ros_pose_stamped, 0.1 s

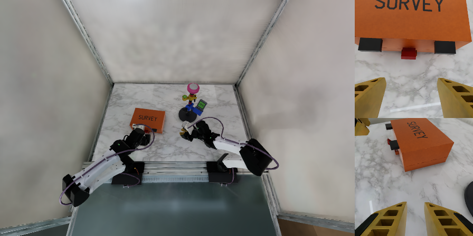R 217 -40 104, 37 78 -50, 90 -43 0, 21. L 187 220 107, 65 -12 -75, -12 -99 5, 64. Camera -172 13 969, 50 -2 -87, -1 -100 2
right_pose: {position: {x: 0.2168, y: -0.0397, z: 0.1035}, orientation: {x: -0.731, y: -0.464, z: -0.423, w: 0.268}}
right_gripper: {position: 0.0215}
left_pose: {position: {x: 0.1872, y: 0.2196, z: 0.1069}, orientation: {x: 0.934, y: -0.047, z: 0.352, w: 0.047}}
left_gripper: {position: 0.0641}

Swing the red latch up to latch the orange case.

right_pose: {position: {x: 0.2168, y: -0.0398, z: 0.1033}, orientation: {x: -0.731, y: -0.464, z: -0.422, w: 0.268}}
right_gripper: {position: 0.0216}
left_pose: {position: {x: 0.1680, y: 0.2300, z: 0.0859}, orientation: {x: 0.950, y: -0.064, z: 0.303, w: 0.024}}
left_gripper: {position: 0.0650}
